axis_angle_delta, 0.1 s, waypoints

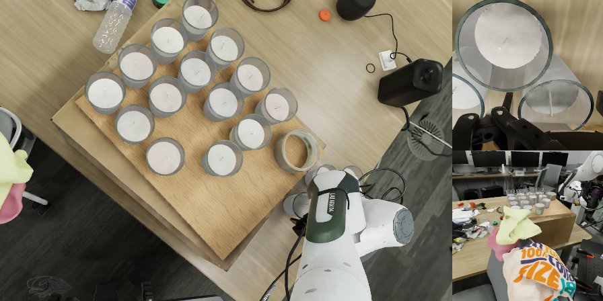R 438 -470 65, 12 17 -98, -80 60 0, 80. Camera 447 12 1114, 12 -25 -96, -1 -97 26

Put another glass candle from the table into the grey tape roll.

position: 0.2 -0.1 -0.2; rotation: -0.31 -0.08 -0.95 0.4
